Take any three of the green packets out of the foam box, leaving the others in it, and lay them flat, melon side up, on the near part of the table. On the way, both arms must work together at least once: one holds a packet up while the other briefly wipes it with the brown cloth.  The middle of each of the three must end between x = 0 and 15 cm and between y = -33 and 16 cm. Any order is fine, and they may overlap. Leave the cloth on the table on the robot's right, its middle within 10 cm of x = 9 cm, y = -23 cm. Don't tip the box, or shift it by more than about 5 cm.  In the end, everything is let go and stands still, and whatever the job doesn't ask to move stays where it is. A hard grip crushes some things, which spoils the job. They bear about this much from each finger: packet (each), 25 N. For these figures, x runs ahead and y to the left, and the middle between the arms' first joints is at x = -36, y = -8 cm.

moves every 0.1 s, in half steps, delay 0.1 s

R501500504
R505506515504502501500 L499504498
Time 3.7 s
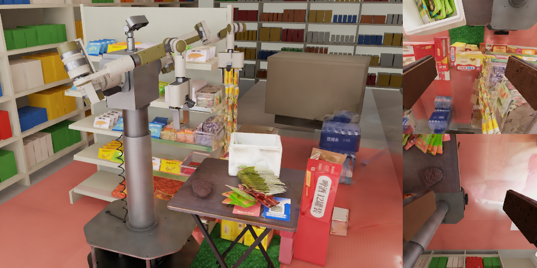C520 R483619601500600499465499406084 L543616782503600499405503532084

R514508533511504500500 L499504498
R520510550516506498500
R521510567521508499500
R525508582526510501500
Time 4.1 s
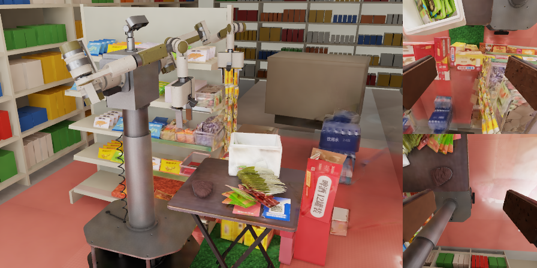C520 R486620611501600509463509408084 L543616782503600499405503532084

R531506599532512501500
R532500614536514504500
R534492626541518507500
R535482634544522510500
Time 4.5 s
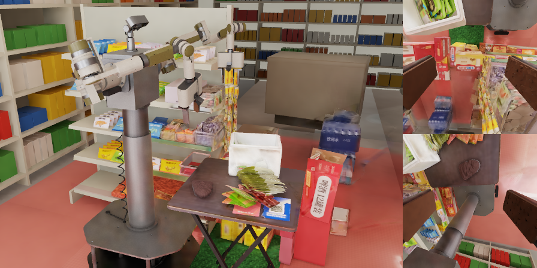C520 R494619638502592539452536420084 L543616782503600499405503532084

R537472642547524513500
R541460645550526516500
R544446643554530521500
R551434643557532529500
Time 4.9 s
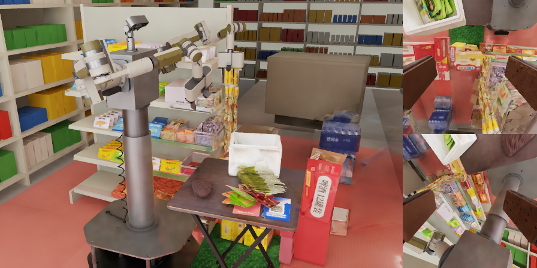C520 R502610667504573568435553446084 L543616782503600499405503532084

R558424634557534535500
R567418623556536539500
R576416607558536545500
R586416593560538549500
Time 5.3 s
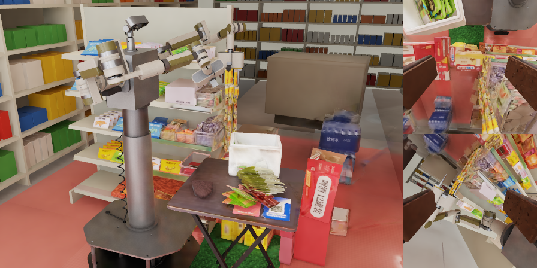C520 R516591696512538592411546492084 L543616782503600499405503532084

R599420575560540555500
R605434558559538560500
R615448542559538564500
R619470526557538567500
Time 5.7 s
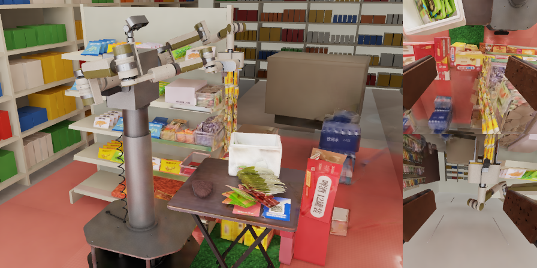C520 R539572710534502594406498534084 L543616782503600499405503532084

R620496515556538569500
R615522506555536572500
R608548498553534572500
R598574495552536575500
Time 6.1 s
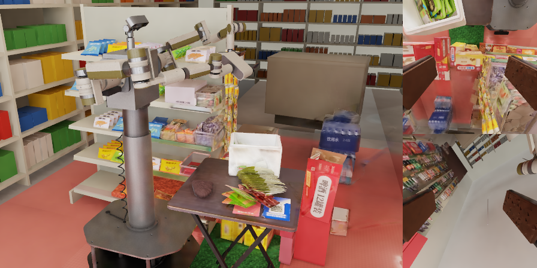C520 R566571712563491577438435543084 L543616782503600499405503532084

R583596494548536574500
R561612500545534573500
R543628502542534572500
R520636508538532571500
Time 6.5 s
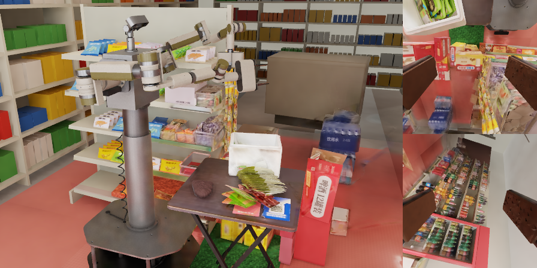C520 R583592710583509555497402521084 L543616782503600499405503532084

R498640513535530568500
R481640517532530565500
R465636521527528565500
R450624526523526560500
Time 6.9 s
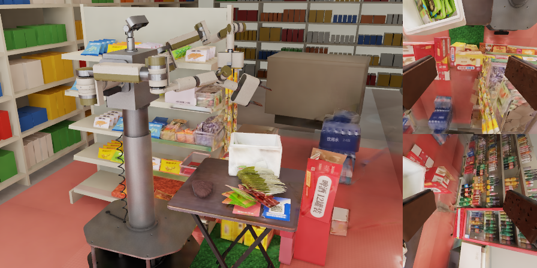C520 R582622711581542541549413491084 L543616782503600499405503532084

R440614528520524557500
R433602528514522552500
R430588531512520547500
R432574528510516541500
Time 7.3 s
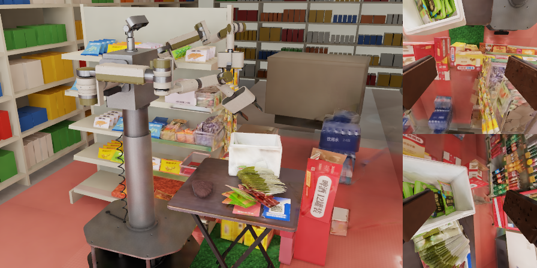C520 R569646717565568534576444468084 L543616782503600499405503532084

R437560525508514535500
R446548521506512530500
R455536516504508524500
R468526511503506516500
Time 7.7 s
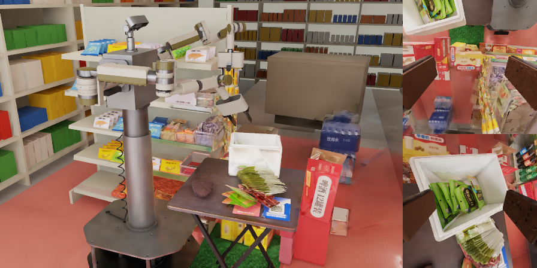C520 R556657721548581533584467458084 L543616782503600499405503532084

R483516506501504510500
R494508502
R500504500
R500504500
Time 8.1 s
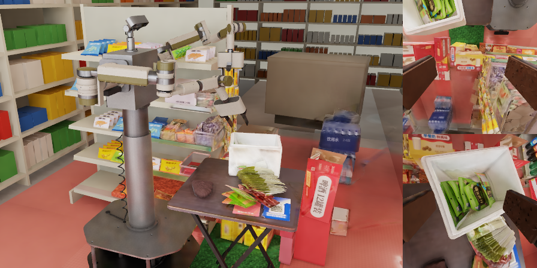C520 R553660723544584532585473455084 L543616782503600499405503532084

R500504500
R500504500
R503514497502496499480
R504524494504492499480
R504530492504492499494
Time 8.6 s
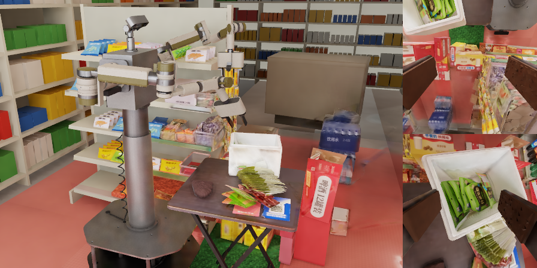C520 R553662723543584534586473458069 L543616782503600499405503532084

R504530492504492499500
R504528492504492499500
R502520495502494499500
R502522495502494499478
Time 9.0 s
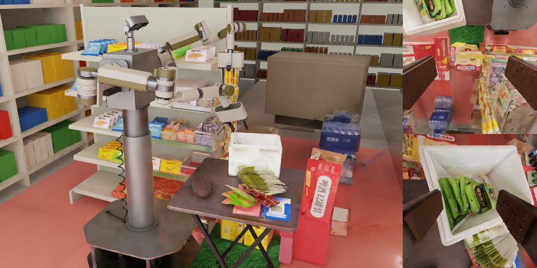C520 R554667721542582539589472463066 L543616782503600499405503532084

R504526494504492499478
R504528492504492501493
R504528494504492501500
R504530494504492499500
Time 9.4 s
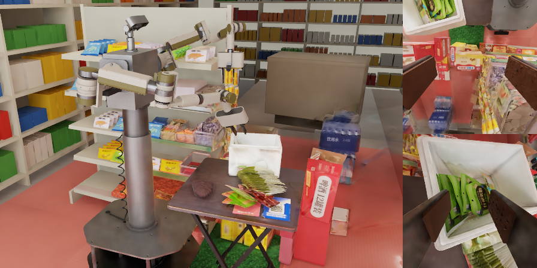C520 R555672720540581544591473468046 L543616782503600499405503532084

R502522495
R501522496500498500495
R499526498500498500495
R497530499
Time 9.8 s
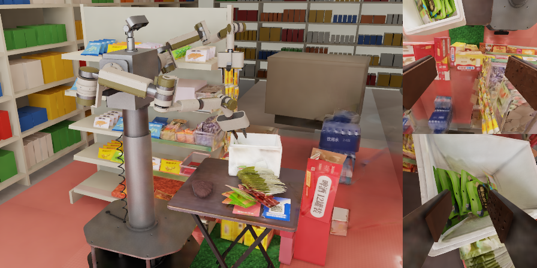C520 R556677719539580546591472470042 L543616782503600499405503532084

R497530499502498499500
R497530499
R497530499
R497518499
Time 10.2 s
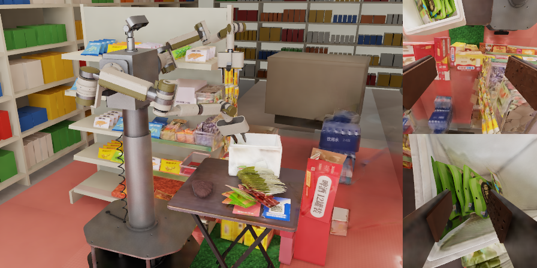C520 R555683719539579547592472471042 L543616782503600499405503532084

R494512500
R489512500
R485506501
R485500501
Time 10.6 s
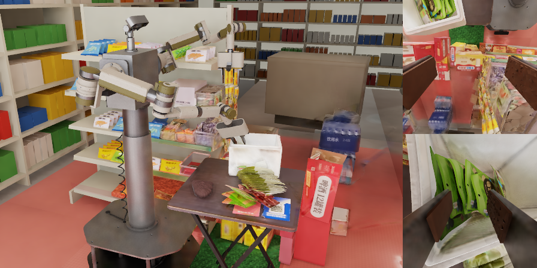C520 R554685719539579547592472471042 L543616782503600499405503532084

R484498502
R482498502
R488500502
R490500501
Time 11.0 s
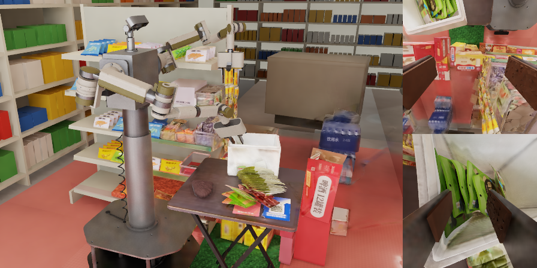C520 R552685719540579547591472471041 L543616782503600499405503532084

R485498501
R484498502
R487500500
R490500501
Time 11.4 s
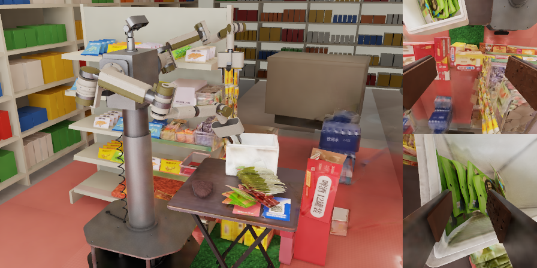C520 R549684719540579547591471471041 L543616782503600499405503532084

R490500501
R488500502
R490500501
R492500501
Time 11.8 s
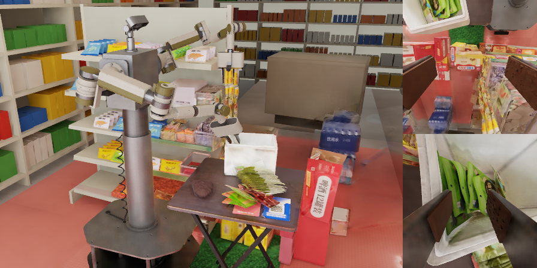C520 R547684720540579547591471471041 L543616782503600499405503532084

R492500501
R494500500
R496500499
R494502500
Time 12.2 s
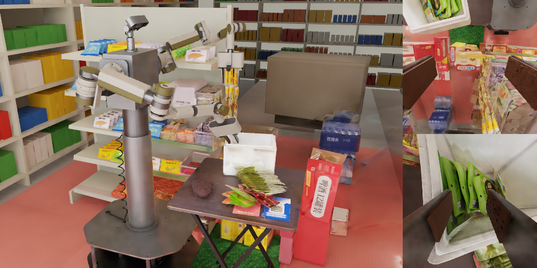C520 R546684720540579547591472471040 L543616782503600499405503532084

R494502502
R494500502
R494500500
R494500500
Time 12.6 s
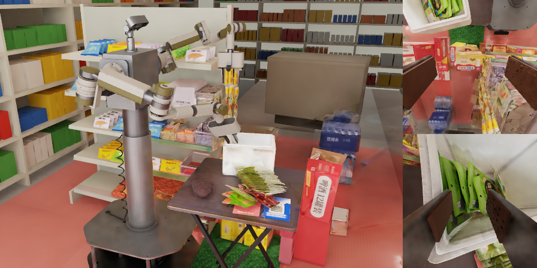C520 R545684720540579547591471471040 L543616782503600499405503532084

R494500502
R496500501
R496500499
R494500500
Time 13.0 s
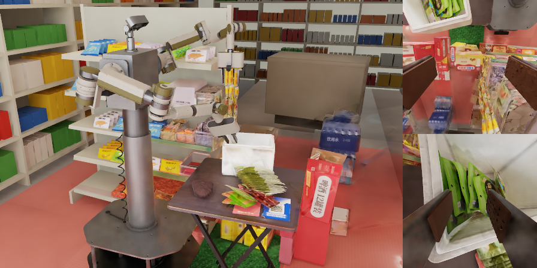C520 R544683720540579547591472471040 L543616782503600499405503532084

R494500502
R496502501
hold
hold
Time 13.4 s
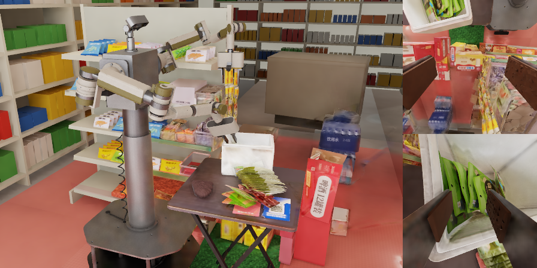C520 R543683720540579547591471471040 L543616782503600499405503532084

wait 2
R488498502501498502500
R478496504
R487498500
hold
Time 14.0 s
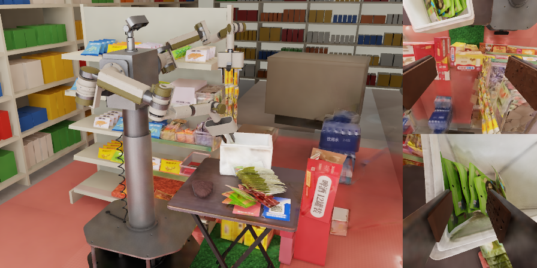C520 R540683720539579548592472472040 L543616782503600499405503532084

hold
R506482500
R513460500
R520450495485504493522
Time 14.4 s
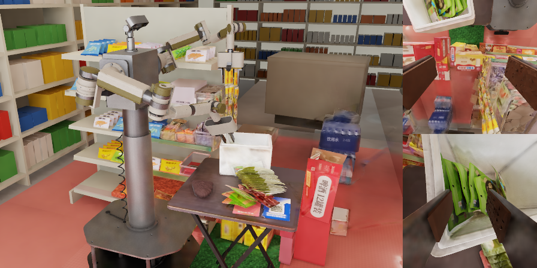C520 R540681720538579548592474471040 L543616782503600499405503532084

R521450495469508485522
R512468504481504490500
R503488508
hold
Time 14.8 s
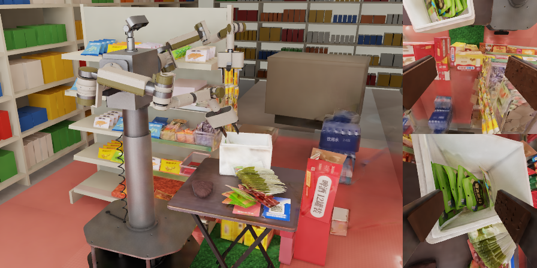C520 R543672720544582536589464473062 L543616782503600499405503532084

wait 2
R506504500499500498500
R518514496493500492500
R530526494486500486500
R539530497484500480500
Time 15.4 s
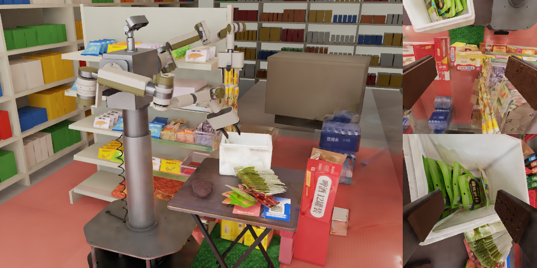C520 R546675719548581532587459474062 L543616782503600499405503532084

R545530497481500477500
R544524499481500475500
R537516504483500476500
R527510505487500481500
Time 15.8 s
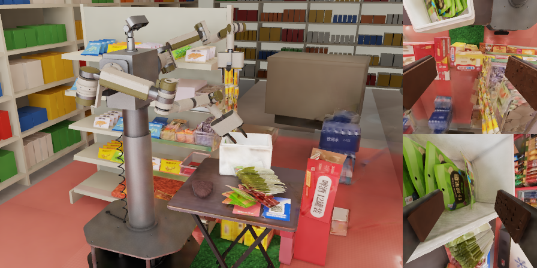C520 R556680718563575521578440481062 L543616782503600499405503532084

R515506505494500489500
R505504502
R500502500
hold
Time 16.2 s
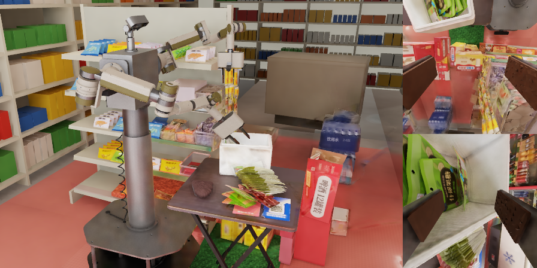C520 R559681718568571517573434484062 L543616782503600499405503532084

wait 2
R509508501
R517516505
R519520506
R518520504
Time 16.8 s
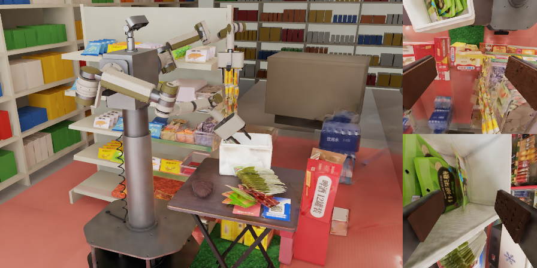C520 R562683718568571517573434483062 L543616782503600499405503532084

R517518505
R517518505
R517520505
R517522505
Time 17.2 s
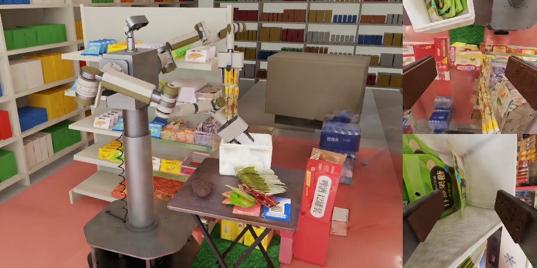C520 R566687719568571517573434483062 L543616782503600499405503532084

R519520506
R517518505
R515518505
R514518504
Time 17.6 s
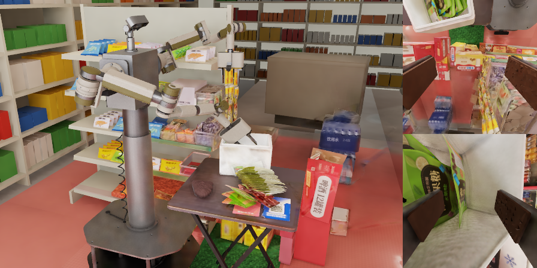C520 R570691720568571517573434483062 L543616782503600499405503532084

R513516502
R511516502
R511514502
R510512503
